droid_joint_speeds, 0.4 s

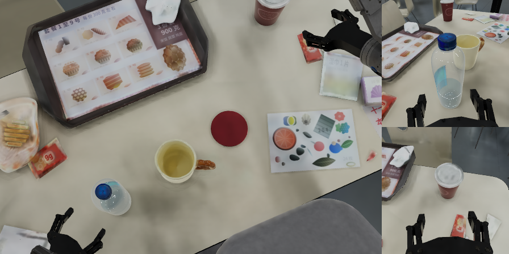R joints -7 17 24 -116 -10 54 48, 464 -330 215, 78 21 -58, 27 -96 2, 72. L joints 49 32 -28 -106 -26 -9 -63, 260 274 140, 57 -75 -34, -80 -61 0, 72. Camera 131 93 1134, 24 -9 -97, -36 -93 0

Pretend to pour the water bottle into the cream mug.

[0.00, 0.00, 0.00, 0.00, 0.00, 0.00, 0.00, 0.00, 0.07, 0.11, 0.06, 0.02, -0.07, -0.10, 0.07, 0.00]
